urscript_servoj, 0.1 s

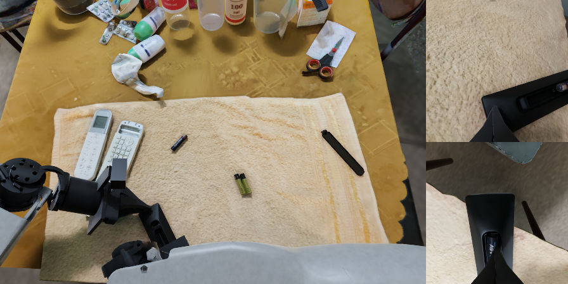R joints -46 -17 93 103 47 31 85, 307 135 36, -1 -1 -100, -50 87 0, 0. L joints -3 43 -20 -95 9 22 70, 411 201 25, -6 -78 -63, -93 -19 32, 0. Camera 338 41 584, 35 6 -93, 5 -100 -5
servoj([-0.8055, -0.2982, 1.6158, 1.7919, 0.8213, 0.5402, 1.4786]) # right
rq_move(255) # right
servoj([-0.0564, 0.7486, -0.3412, -1.6642, 0.1620, 0.3805, 1.2283]) # left
rq_move(255) # left

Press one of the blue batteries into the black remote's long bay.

servoj([-0.8301, -0.2860, 1.5926, 1.7914, 0.7815, 0.5502, 1.5003]) # right
servoj([-0.0612, 0.7472, -0.3530, -1.6627, 0.1421, 0.3944, 1.2095]) # left
